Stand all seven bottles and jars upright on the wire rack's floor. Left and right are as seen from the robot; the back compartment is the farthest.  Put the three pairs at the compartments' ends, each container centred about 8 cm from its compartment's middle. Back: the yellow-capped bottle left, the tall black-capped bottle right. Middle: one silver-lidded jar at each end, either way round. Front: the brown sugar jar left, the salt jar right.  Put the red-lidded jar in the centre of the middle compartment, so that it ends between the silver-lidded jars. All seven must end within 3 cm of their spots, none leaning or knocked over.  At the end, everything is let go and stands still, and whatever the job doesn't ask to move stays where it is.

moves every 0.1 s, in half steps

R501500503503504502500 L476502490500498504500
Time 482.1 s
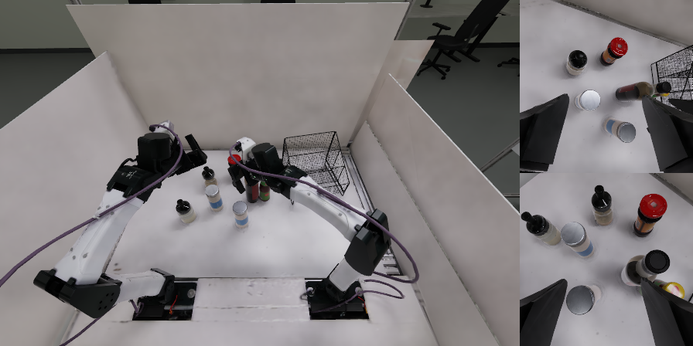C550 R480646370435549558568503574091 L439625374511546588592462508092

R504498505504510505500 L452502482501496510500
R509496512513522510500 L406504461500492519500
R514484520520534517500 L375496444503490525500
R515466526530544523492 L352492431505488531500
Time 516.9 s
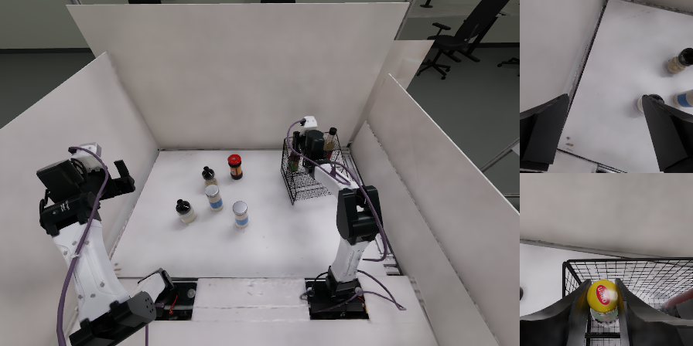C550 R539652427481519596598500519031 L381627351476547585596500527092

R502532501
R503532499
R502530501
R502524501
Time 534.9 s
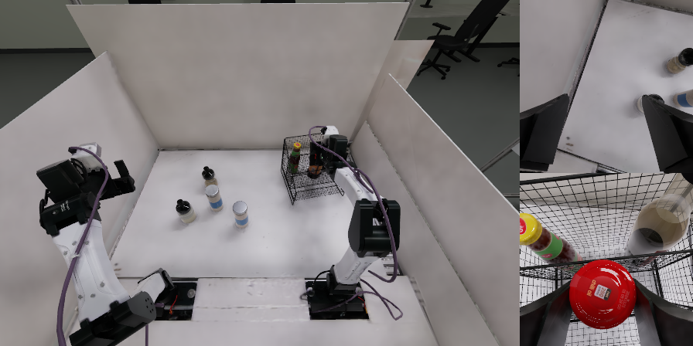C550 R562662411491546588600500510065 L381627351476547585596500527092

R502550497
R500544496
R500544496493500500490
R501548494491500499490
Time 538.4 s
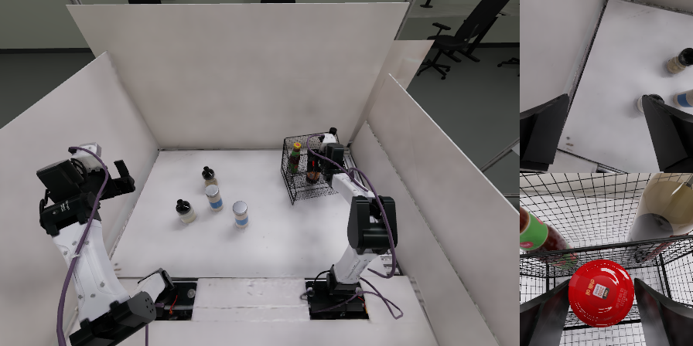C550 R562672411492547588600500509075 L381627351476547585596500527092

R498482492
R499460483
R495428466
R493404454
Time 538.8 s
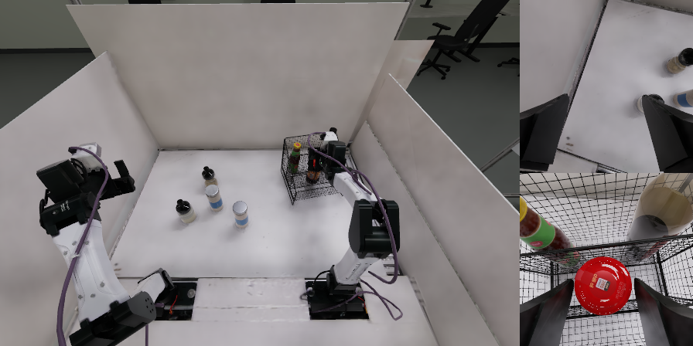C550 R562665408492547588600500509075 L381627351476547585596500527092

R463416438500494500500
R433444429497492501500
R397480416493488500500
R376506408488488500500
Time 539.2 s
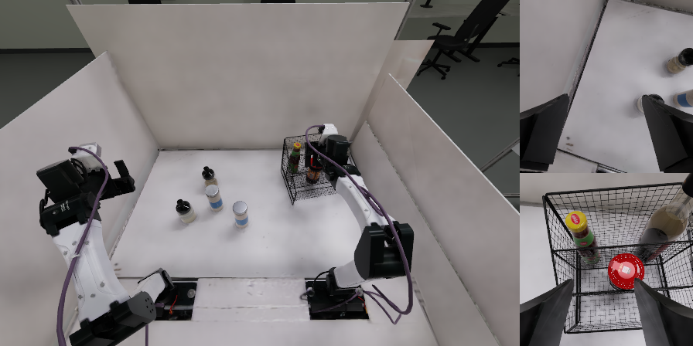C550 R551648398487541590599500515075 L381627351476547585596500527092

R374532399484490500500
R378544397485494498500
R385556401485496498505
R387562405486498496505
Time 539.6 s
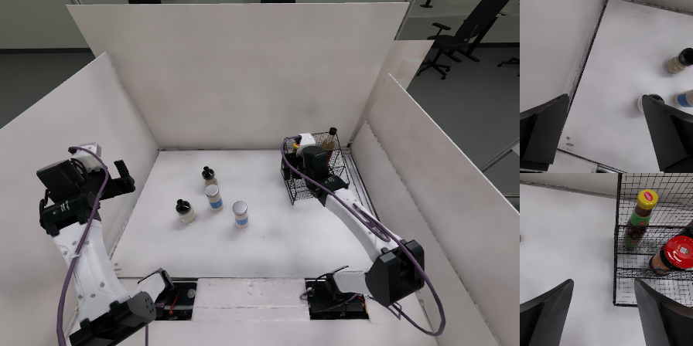C550 R527648382477543587597501525077 L381627351476547585596500527092

R389562409489500495506
R391560410490500494500
R391562410491502495505
R394560412494504494500
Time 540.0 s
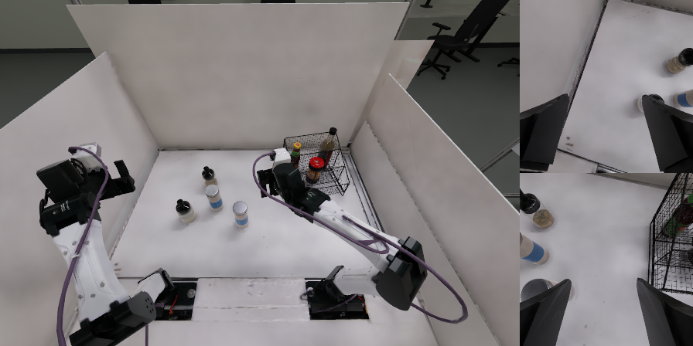C550 R506651366469544585594502533082 L381627351476547585596500527092

R397572416494504494500
R396588420494504491500
R405600433493506489500
R413600440495506490500
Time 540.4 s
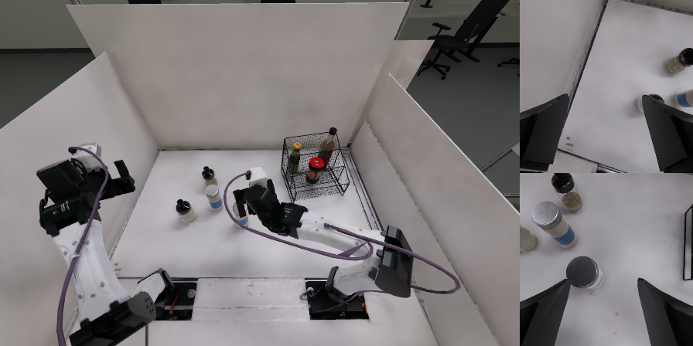C550 R487658351465546582592502538084 L381627351476547585596500527092

R438582460498508492500
R456562476500508496500
R478542494504510498500
R491532504504508498500
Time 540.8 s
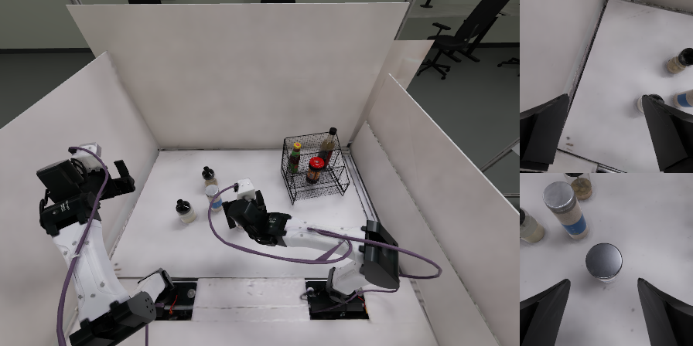C550 R480664346466547582593501538084 L381627351476547585596500527092

R497530505502506497500
R500532504501506494500
R501534503500504493500
R501536503500504493500
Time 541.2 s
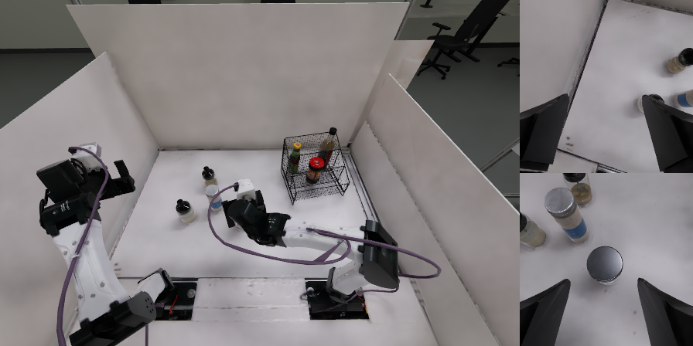C550 R480663347467545583593502536084 L381627351476547585596500527092

R500534500498502492500
R503530499498502492500
R502516497
R503506499
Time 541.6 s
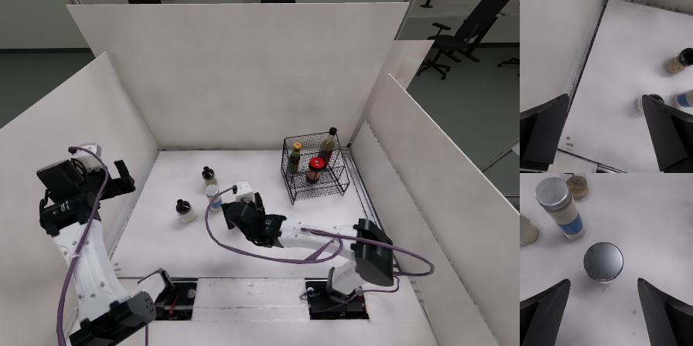C550 R480667347469547583594499535084 L381627351476547585596500527092

hold
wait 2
R494504522
R485506544
R477522561
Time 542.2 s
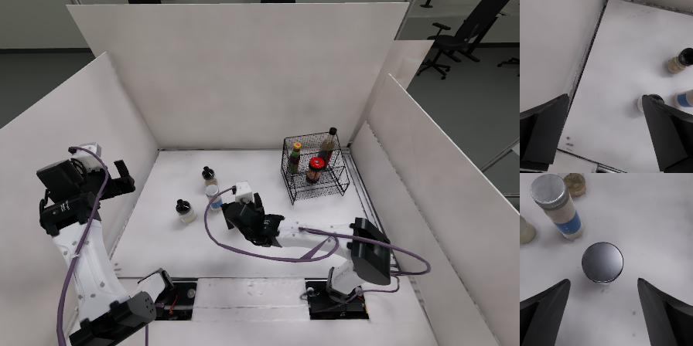C550 R479670349471548583594497534084 L381627351476547585596500527092

R468528567
R466524547503494507500
R467518527504492509500
R473500514504490512500
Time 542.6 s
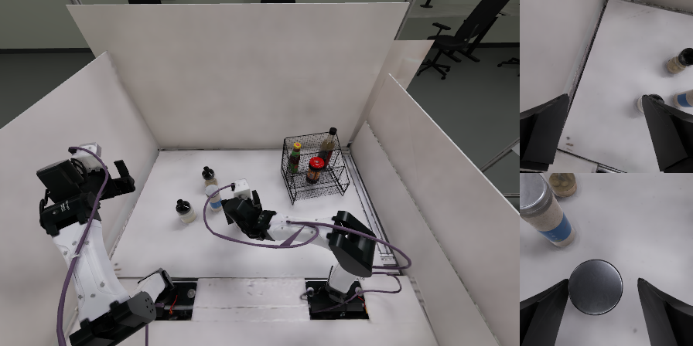C550 R478677356473548583595497532084 L381627351476547585596500527092

R481496507502492508500
R488496504501492505500
R490494505501492503500
R491496504499494502500
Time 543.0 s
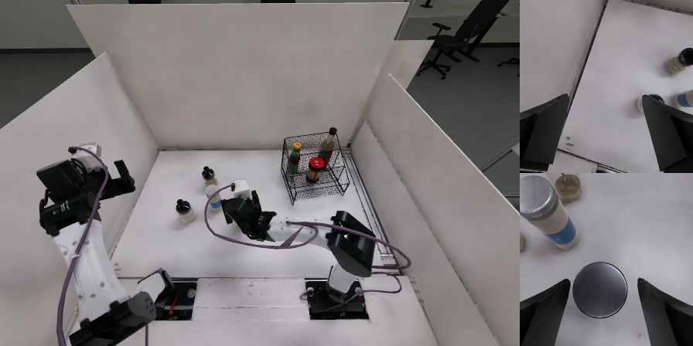C550 R477677356471547583594499533084 L381627351476547585596500527092

R493496503500494500500
R493498503
R493496503
R496496502
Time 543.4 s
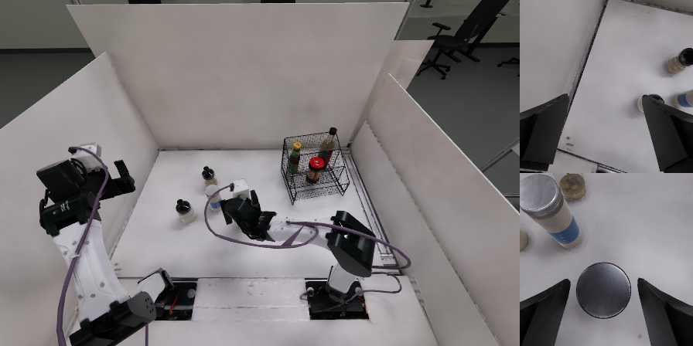C550 R476677356469547583593499536084 L381627351476547585596500527092

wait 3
R501498503
R499496502
R499496502
R499496502
R499496502
R499496502
R499496502501500503460
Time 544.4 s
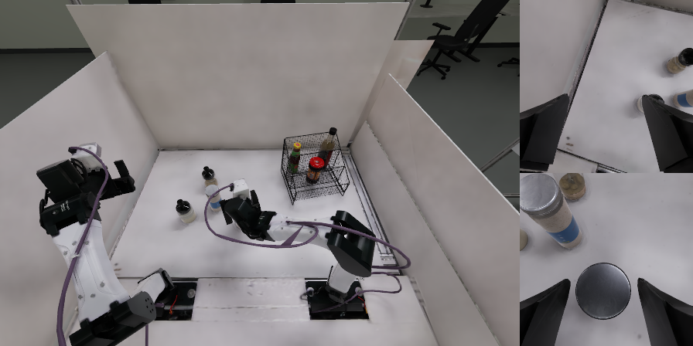C550 R476677356469547582593499536084 L381627351476547585596500527092

R499496502501500503460
R499496502500500500460
R497496501500500500460
R500498500500500500460
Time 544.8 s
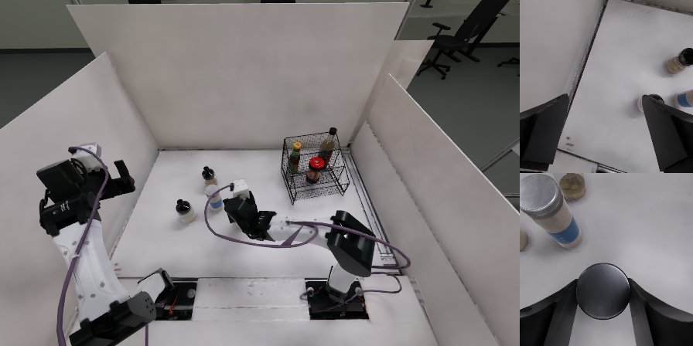C550 R476677356469547582593499536058 L381627351476547585596500527092

R500498500500500500460
R500476500
R500454500
R500420500
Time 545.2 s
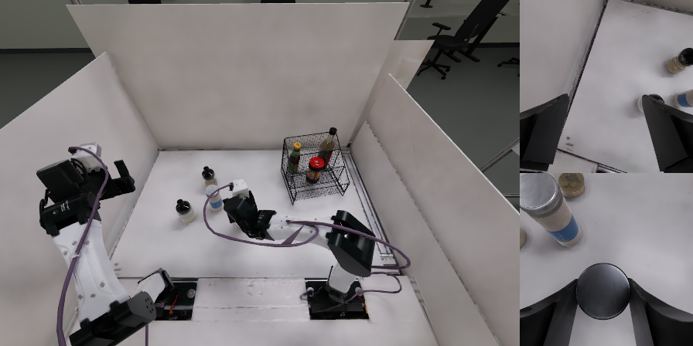C550 R476676356470549582593497536058 L381627351476547585596500527092

R497388501
R499386502505502508490
R504396500505502508490
R510426495505502508490
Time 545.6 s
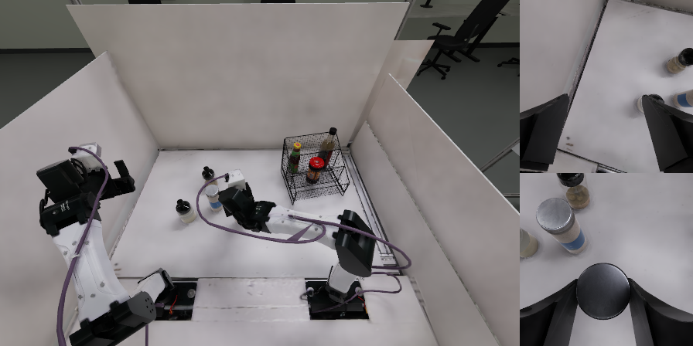C550 R474666357470550581593497536058 L381627351476547585596500527092

R513446494503502507490
R512452496505502508490
R508448498507502511490
R504444500508502514490
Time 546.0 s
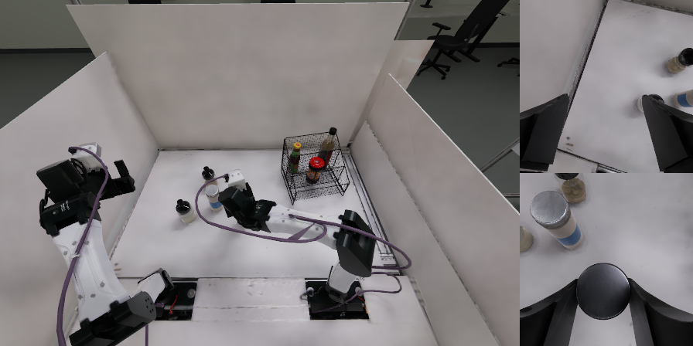C550 R475667356472552580593494537058 L381627351476547585596500527092

R503442499509502515490
R502446501508502514490
R499458502507502511490
R498478503505502508490
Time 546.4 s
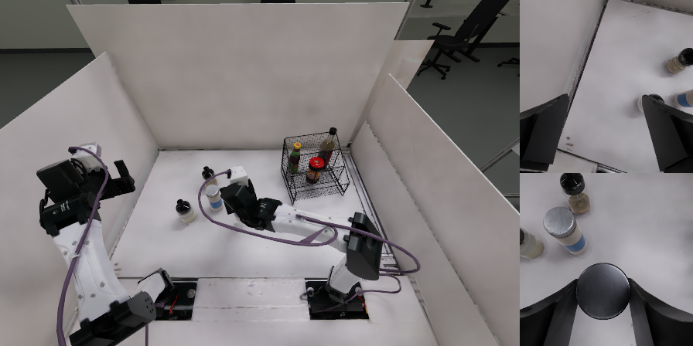C550 R476660356469548582593499536058 L381627351476547585596500527092

hold
R499508502
R498508503
R501508503
R501508503
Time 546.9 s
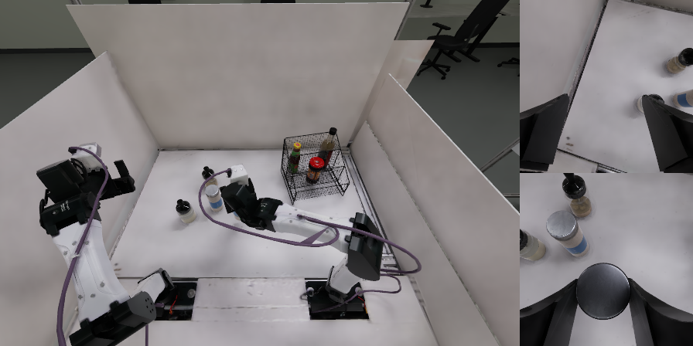C550 R475658356468547582593500536058 L381627351476547585596500527092

R501510503
R502512501
R503514499
R503514499
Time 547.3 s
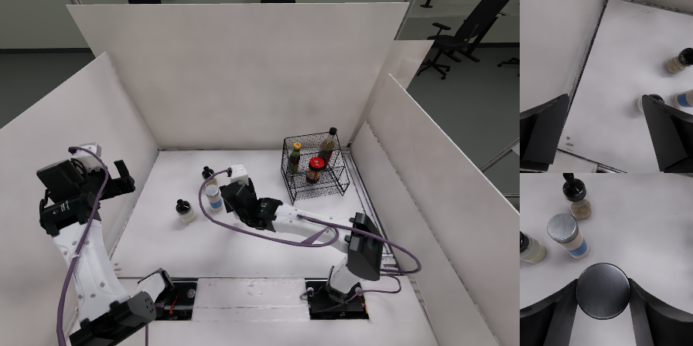C550 R475658357468546583593500536058 L381627351476547585596500527092

R501514498
R501512498
R501508498
R500508500
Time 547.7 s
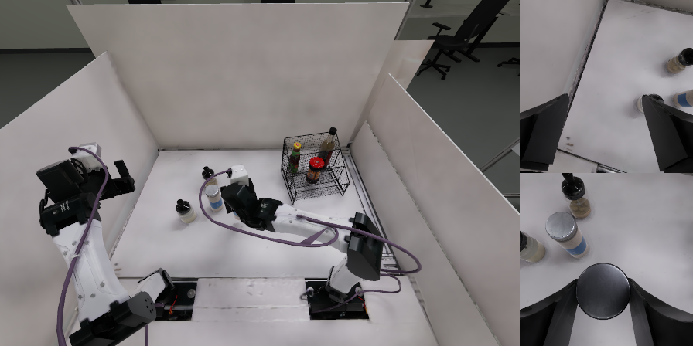C550 R475658357468546583593500535058 L381627351476547585596500527092

R500508500
R500506500
R500506500
R519492507
R537478513499502497490
R571452525
R600424533498502499490
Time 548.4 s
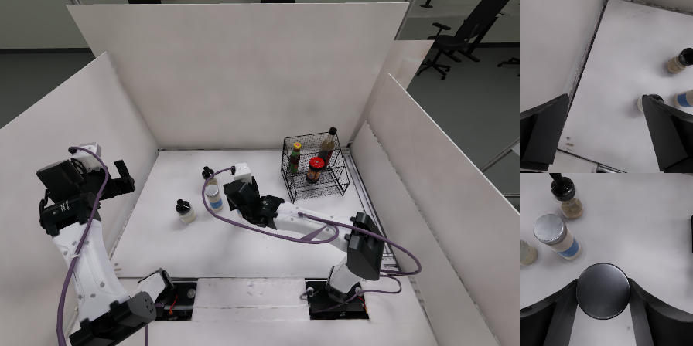C550 R481658360473548584595499532058 L381627351476547585596500527092

R621394532500500500490
R629376530502498501490
R626376528502494501490
R623382529500492500490
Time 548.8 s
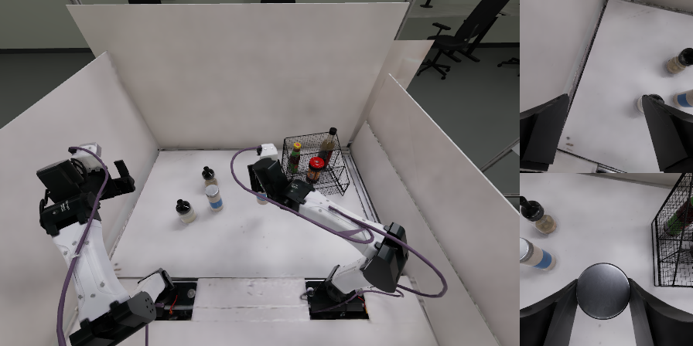C550 R502644369479547586597500524058 L381627351476547585596500527092

R627402531500490500490
R630418528498490499490
R631436527498488499490
R629444527500486500490
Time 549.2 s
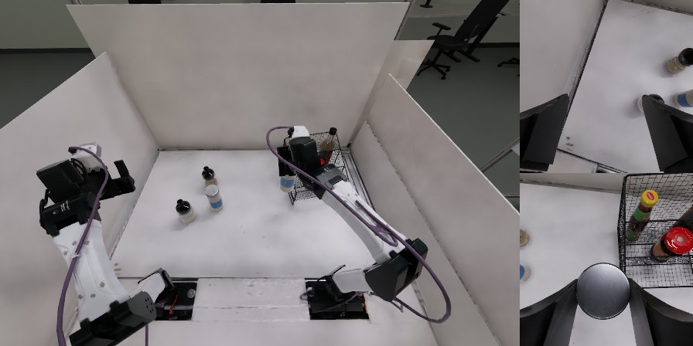C550 R527636379487549586599499516058 L381627351476547585596500527092

R625446530503484502490
R619444531505482503490
R615440535508480502490
R609440541510478504490
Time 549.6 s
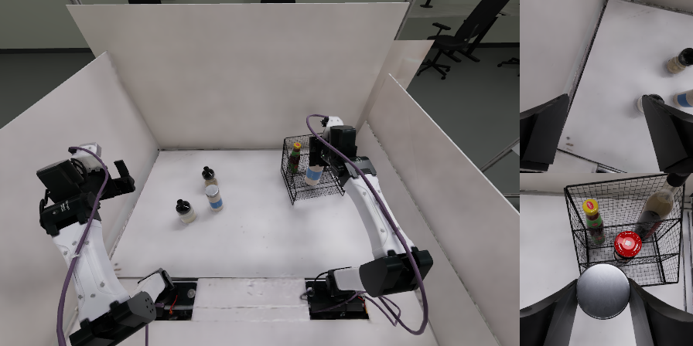C550 R554632386492550586600500509058 L381627351476547585596500527092

R600452554508478502490
R595468563504478500490
R576480575504478500490
R558484585506478501490
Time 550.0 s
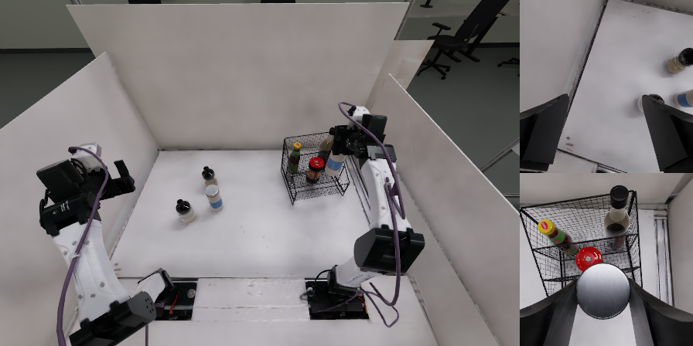C550 R576632397495551586600500506058 L381627351476547585596500527092

R534488594506478501490
R517488599509480501490
R499486582511480502490
R490480559511482502490
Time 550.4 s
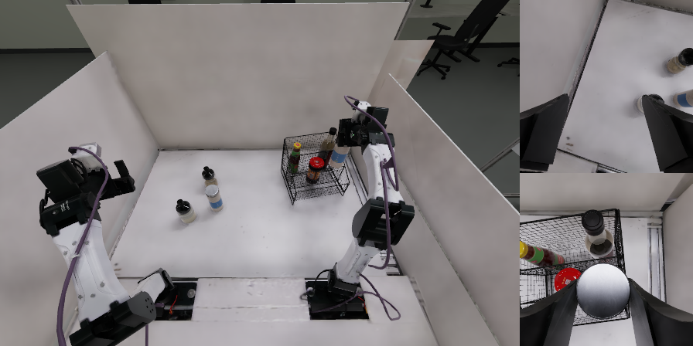C550 R583636410494553585600501506058 L381627351476547585596500527092

R482468533513482501490
R477452519516482500490
R477448507516482500490
R475448506516482500490
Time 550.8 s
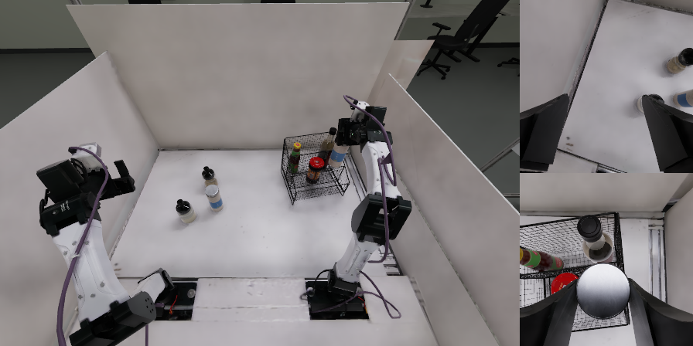C550 R584638414493553584600501507058 L381627351476547585596500527092

R475450506514484499490
R475452506514484499490
R479458504512486500490
R485474502508488502490
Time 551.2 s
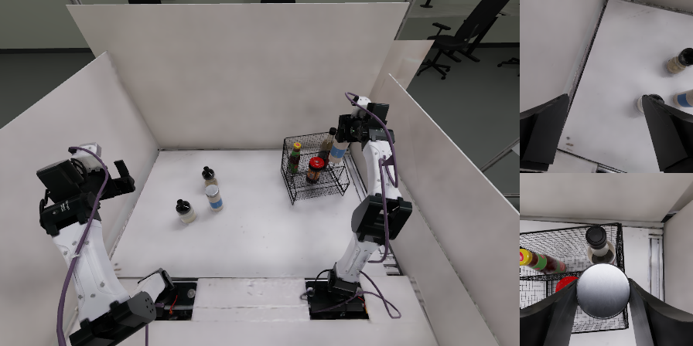C550 R582633415490549587599500511058 L381627351476547585596500527092

R488488500503492502490
R494496499
hold
hold
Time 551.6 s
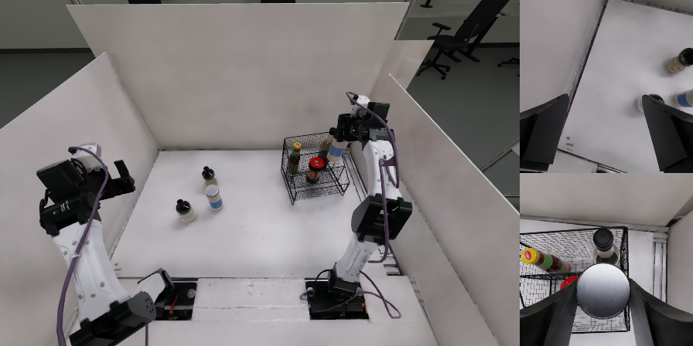C550 R581632415486548587599501515058 L381627351476547585596500527092

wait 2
R502512501
R499526502
R499544502
R500560500
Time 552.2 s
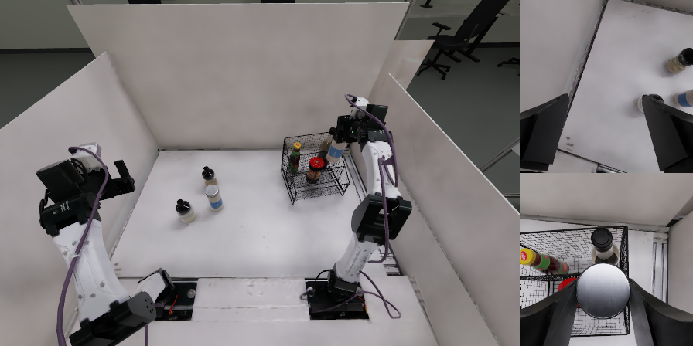C550 R581637416486549586599502515058 L381627351476547585596500527092

R499566495
R498554492505500499490
R498550492511498497490
R498548492514496497490
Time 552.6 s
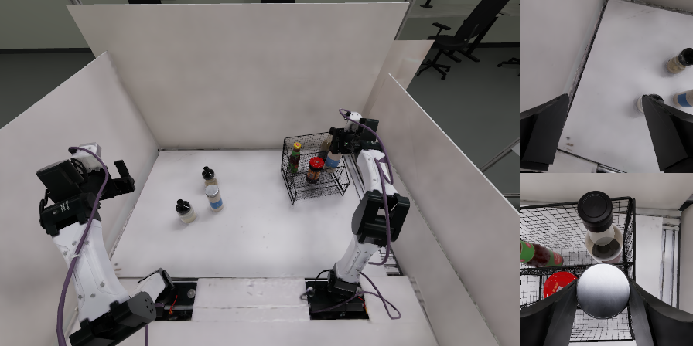C550 R581652415486553584599503515058 L381627351476547585596500527092

R499542495514494497490
R498536496513494498490
R497528498513494498490
R498522496513494498490
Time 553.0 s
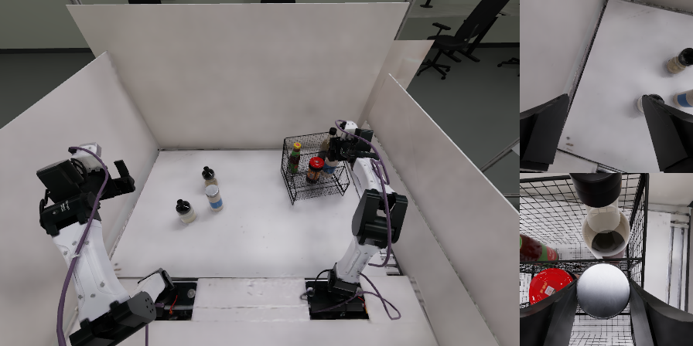C550 R580661415483551584598503518058 L381627351476547585596500527092

R500520496511496497490
R501512494508496498490
R501508494507498497490
R501508491505498499490
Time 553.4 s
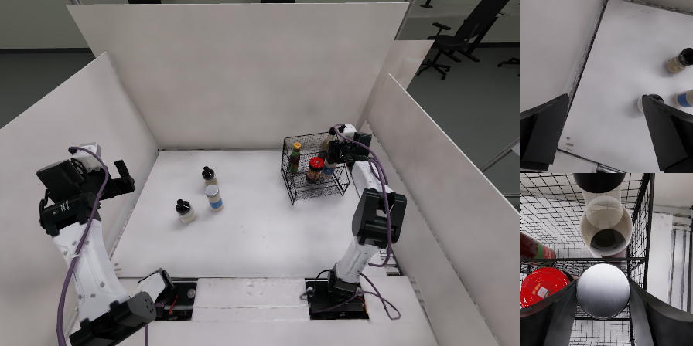C550 R580664415482549585598502520058 L381627351476547585596500527092

R501516491
R500522488
R500522488
R502520489
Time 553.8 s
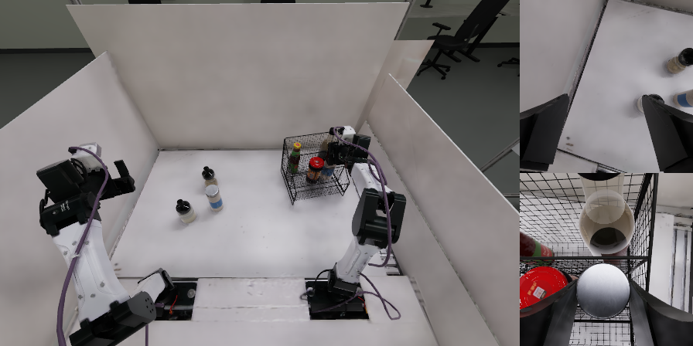C550 R580666415482548586598501520058 L381627351476547585596500527092

R502516489
R502512489
R502508489
R502510489
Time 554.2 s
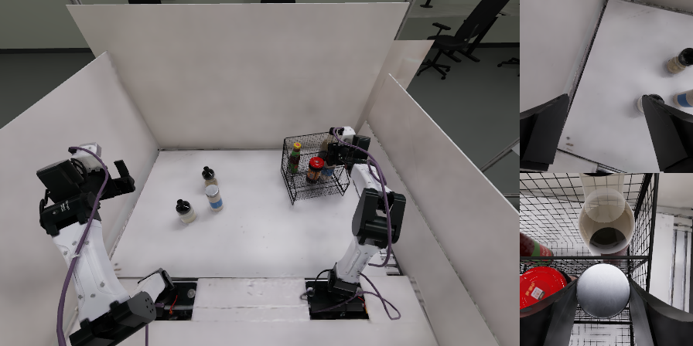C550 R580666415482548586598501520058 L381627351476547585596500527092

R502510489
R500512488
R500508488
R500508488
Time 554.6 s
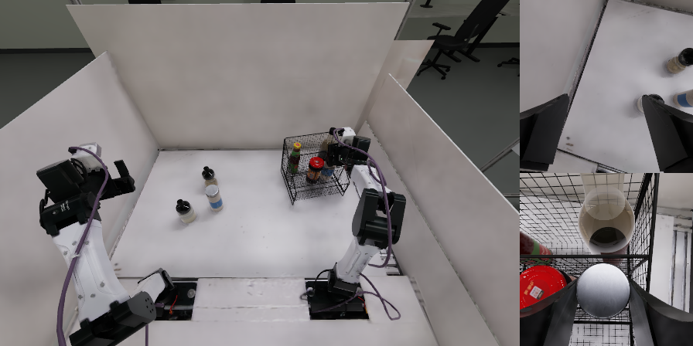C550 R580667415481547587598501521058 L381627351476547585596500527092

R501508491
R501508491
R500506493
R500508493
R501508494
R501506494
R500506496
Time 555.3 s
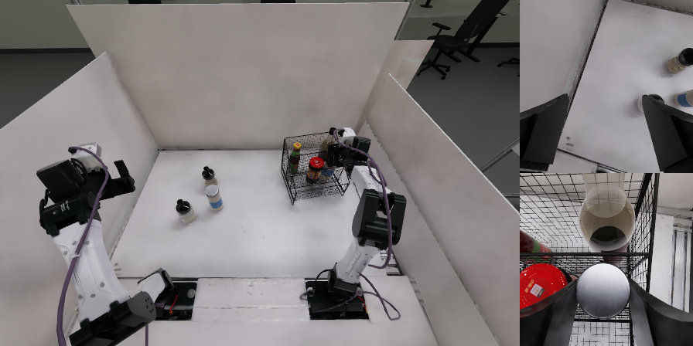C550 R580667414481546587598501521058 L381627351476547585596500527092

R500506496
R499506497
R501506498
R501506498
R501506498
R501506498
R501506498
R501506498
R501506498
R501506498
R501506498
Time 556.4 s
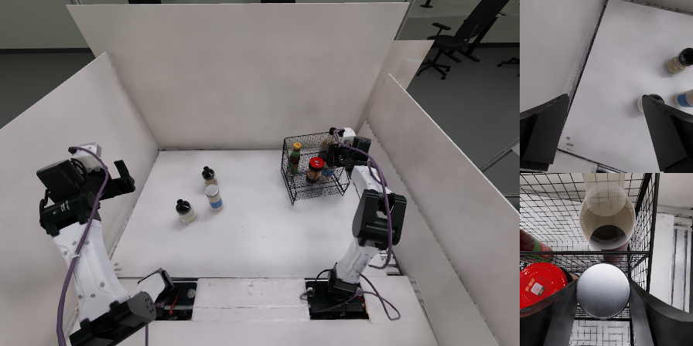C550 R580667414481547586598501521058 L381627351476547585596500527092

R501504498497502501514
R501506498497502501509
R500506500497500501508
hold
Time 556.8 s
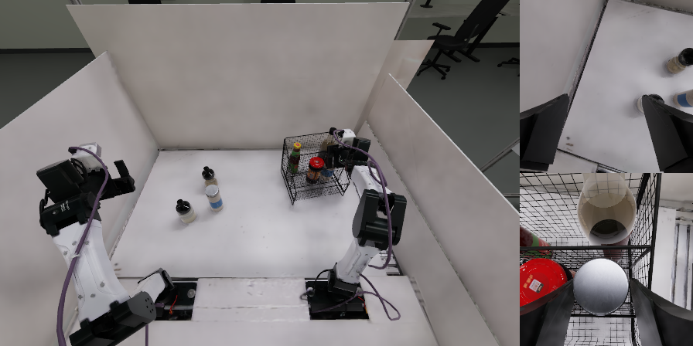C550 R580668413482549585598502520067 L381627351476547585596500527092

R500494507
R500492507
R501472498
R504450490
R497426475
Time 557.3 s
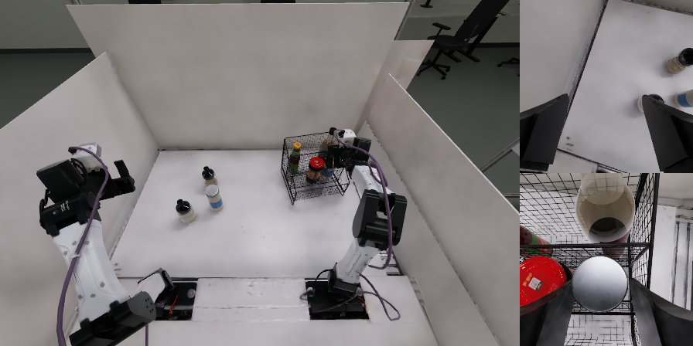C550 R581667412482550585598502519066 L381627351476547585596500527092

R489402460505498499500
R451408454507496500500
R418428454505494499500
R379458452500494500500
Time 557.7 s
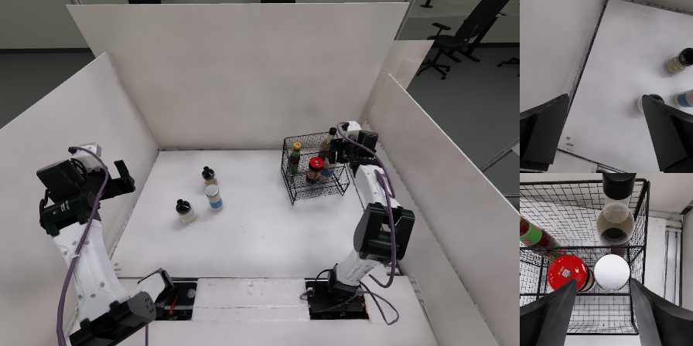C550 R575651407482545588598499520066 L381627351476547585596500527092

R347486451495492501500
R340510447491496504500
R350514446489500503500
R358516448492504502500
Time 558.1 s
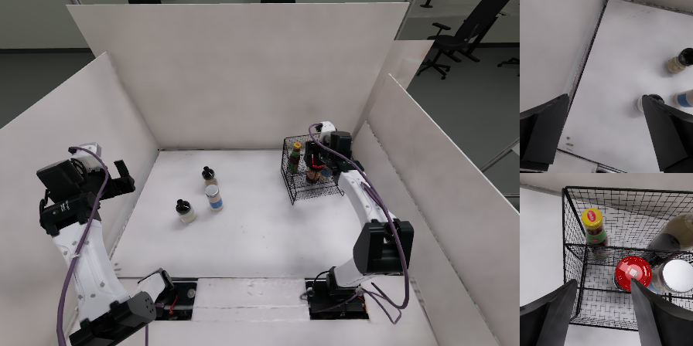C550 R548648399474545585596500529066 L381627351476547585596500527092

R362518450493506500500
R362526450495506501507
R363532451496506500507
R367532454496508500509
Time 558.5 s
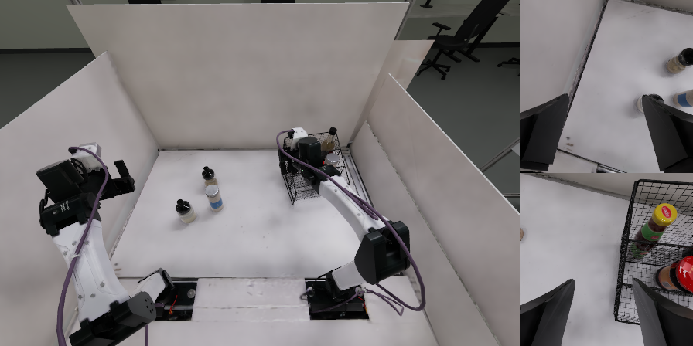C550 R523649390471547583594500533072 L381627351476547585596500527092

R366526458498508499500
R363526463498508499506
R360530468498508499500
R357526473500508500506
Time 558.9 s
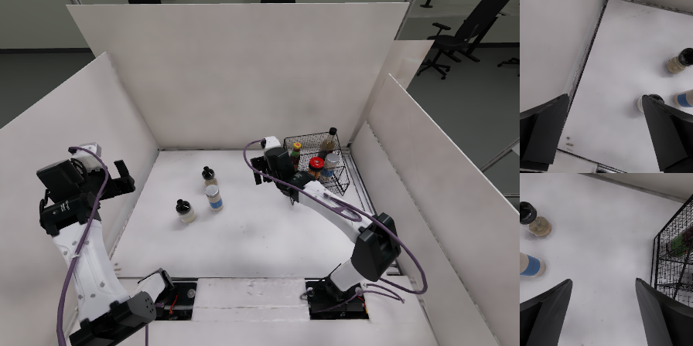C550 R499652382468548582593500537079 L381627351476547585596500527092

R356520471502508501500
R356524471502508501505
R357532469502508501500
R360550468501508498500
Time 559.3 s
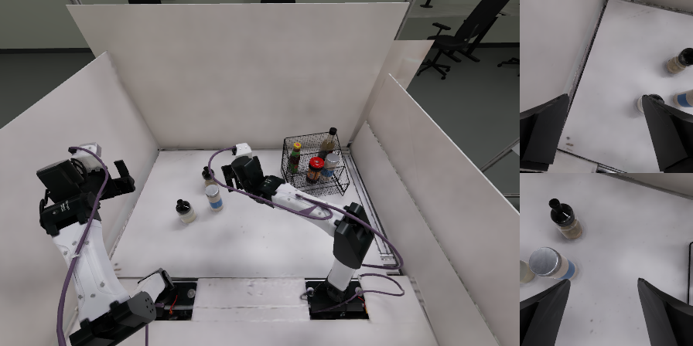C550 R475654375465547581592501539084 L381627351476547585596500527092

R362562465499508497500
R374566468499508497500
R384564471501506498500
R416552479501508498500
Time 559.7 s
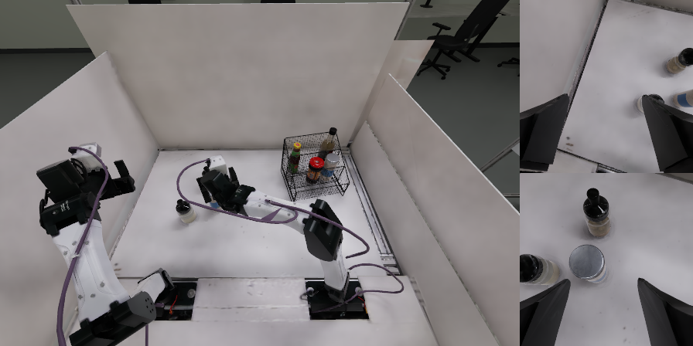C550 R454663369464547581592500540084 L381627351476547585596500527092

R440540487501508498500
R468526495501508498500
R487516499502508497500
R496516500500506496500
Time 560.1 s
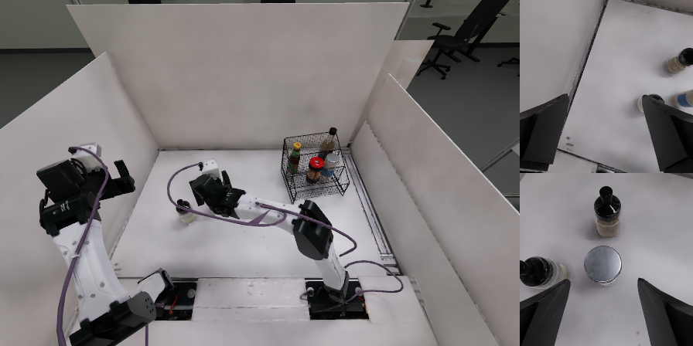C550 R449665369465547581592501539084 L381627351476547585596500527092

R497520498500506496500
R495522497500504496500
R495522497500504496500
R495522497
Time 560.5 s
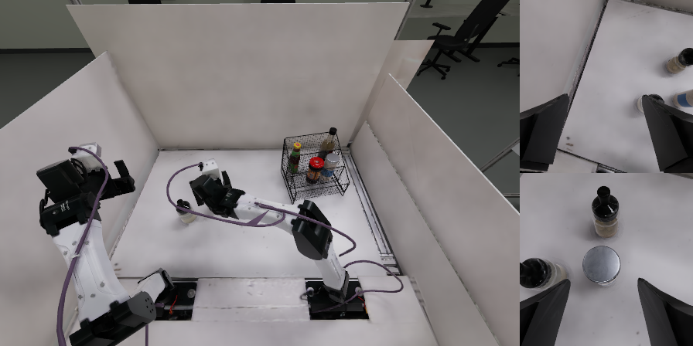C550 R449666369467547582593500537084 L381627351476547585596500527092

R495516497
R497506498
hold
R499494502
